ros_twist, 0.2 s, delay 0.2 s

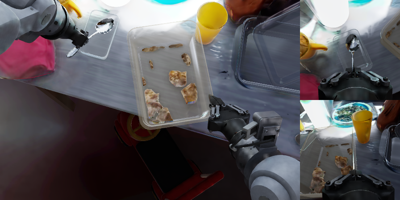R 570 -88 81, 60 40 -70, 42 -90 -16, 2. L 623 247 83, 23 -9 -97, -35 -94 0, 7. Camera 359 -2 811, 22 7 -97, 28 -96 0

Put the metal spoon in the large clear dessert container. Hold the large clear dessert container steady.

right_twist: {linear: {x: 0.000, y: 0.000, z: 0.000}, angular: {x: 0.00, y: 0.00, z: 0.00}}
right_gripper: {position: 0.000}
left_twist: {linear: {x: 0.003, y: -0.143, z: 0.081}, angular: {x: -0.11, y: -0.19, z: -0.10}}
left_gripper: {position: 0.000}
